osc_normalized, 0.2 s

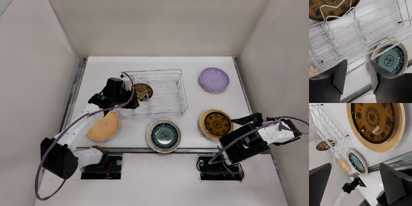R 143 -373 149, 62 38 -69, -62 -30 -72, 87. L 268 139 175, 53 -46 -71, -32 -89 33, 40. Camera -170 26 940, 50 1 -87, 1 -100 0

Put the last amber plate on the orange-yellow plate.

[0.000, 0.000, 0.000, 0.000, 0.000, 0.000, -0.99, 0.158, 0.086, -0.014, 0.116, -0.128, -0.158, 0.08]
